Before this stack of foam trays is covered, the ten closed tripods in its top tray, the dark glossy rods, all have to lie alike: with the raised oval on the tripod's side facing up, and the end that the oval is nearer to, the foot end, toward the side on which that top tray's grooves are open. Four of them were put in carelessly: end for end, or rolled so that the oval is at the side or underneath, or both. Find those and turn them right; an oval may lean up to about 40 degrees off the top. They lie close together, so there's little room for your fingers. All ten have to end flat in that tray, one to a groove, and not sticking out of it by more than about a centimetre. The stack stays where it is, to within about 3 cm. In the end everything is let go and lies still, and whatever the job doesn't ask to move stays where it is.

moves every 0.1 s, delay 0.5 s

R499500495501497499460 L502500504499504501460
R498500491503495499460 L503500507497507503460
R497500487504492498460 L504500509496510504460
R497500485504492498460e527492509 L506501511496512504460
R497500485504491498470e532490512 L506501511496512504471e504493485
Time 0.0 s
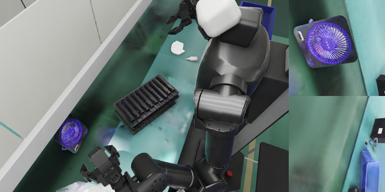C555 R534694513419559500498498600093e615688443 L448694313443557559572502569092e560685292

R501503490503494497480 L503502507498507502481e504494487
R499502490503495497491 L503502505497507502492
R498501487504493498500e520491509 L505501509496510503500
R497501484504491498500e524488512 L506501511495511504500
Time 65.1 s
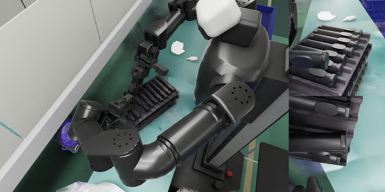C555 R485703390467582453448443437025e563641485 L488694378544556570470583452040e495612282

R499496502494498505490 L502499501
R498496503494498505490 L501500501499500501500
R499494500493497507490 L500500501498500501500
R498496503495498506490
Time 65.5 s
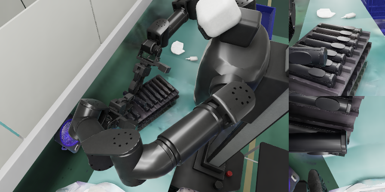C555 R485702389463574444455433441025e568642488 L488694378543558569469581450040e495611282

R500498502498499502490
R499499501
R499498501
R499498501
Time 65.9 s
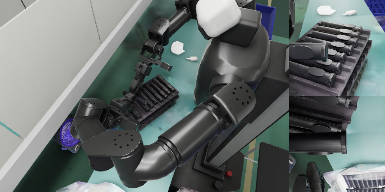C555 R485700389459564435465424446025e572642490 L489694379542560568468580449040e495611281

R499498500
R499499500
hold
L504504503502500499500
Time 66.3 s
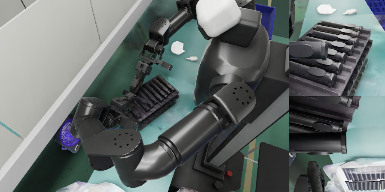C555 R485699390458561433468421448025e574643491 L489694379542560568468580449040e495610281

L507508506504500498500
L509511508505500497500
L505507505503500498500
L505507506
L504507509
L505505508
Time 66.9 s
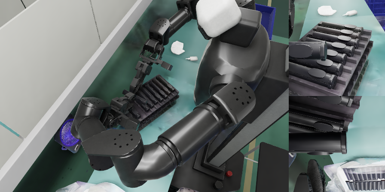C555 R485699390458561433468421448025e574643491 L490695380543558569469581451040e495611282

L504504506
L503503505
L502502503500500500472
L500501502500500500472
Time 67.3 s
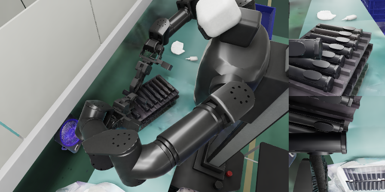C555 R485699390458561433468421448025e574643491 L492699383543556571471583453040e494613283

L500500501500500500478
L500500501500500500487
L500500501500500500487
L500500501500500500487
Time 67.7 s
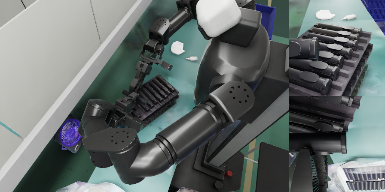C555 R485699390458561433468421448025e574643491 L493700384544556571471583453037e493614284

R500499500500500500517
R501499500500500500517
R503496504500500500514 L499500501
R505494509500500500506 L499501500499501501490
R505491511 L499503500494503505490
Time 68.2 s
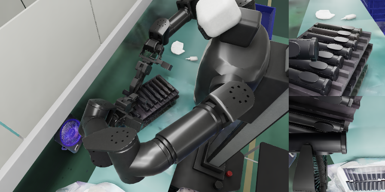C555 R485699390458561433468421448025e574643491 L493700385544556571471583453026e493614284

R505491511 L499505499490504509490
R504493508 L501502500493504507490
R504494508 L501503500493504507490
R505493508 L499506499490504508490
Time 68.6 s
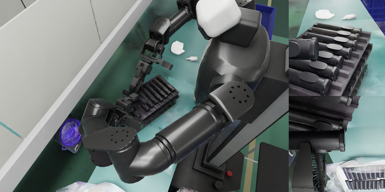C555 R486698391458561433468421448040e575642492 L493700385544556570470583452026e493613285

R504493508 L500503501491504508490
R503493507 L500504500491504509490
R503494506 L501505499490505509490
R503495506 L501504500491505508490
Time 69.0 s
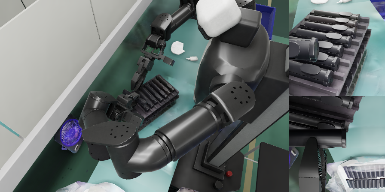C555 R488694394458561432468421448041e578639494 L493703384540569560459572444026e492610287

R503495505 L500504500492504507490
R503495505 L500505499492503507490
R502496505 L500504499492503507490
R502497505 L500503499493503506490
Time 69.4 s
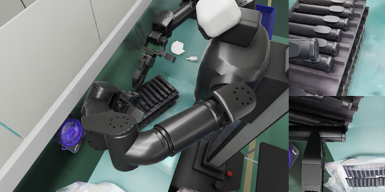C555 R489692396458561432468421448041e580638495 L492704384535580549449560438026e491607290

R502497504 L500503499493504506490
R502497504 L500504499493504506490
R502497504 L500504500493503506490
R502497504 L499504499493503506490
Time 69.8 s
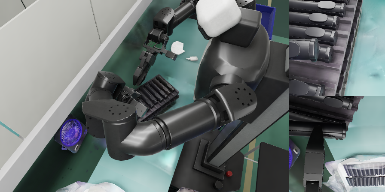C555 R490690398458561432468421448041e582637496 L492706384528588538440547435026e489603295

R502497504 L500504499492504507490
R502497503 L500504499491504508490
R502498503 L500505499491504508490
R501499503 L500504499494503505490
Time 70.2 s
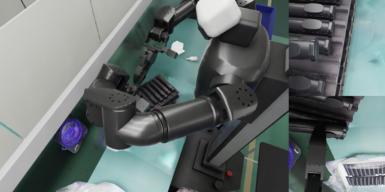C555 R491688399458561432468421448041e583636497 L492708384520594526433533433026e488599302

R501499503 L500503499493503505490
R501499503 L498504498491503507490
R501498503 L499504500491504508490
R501499502 L500504499494503506490
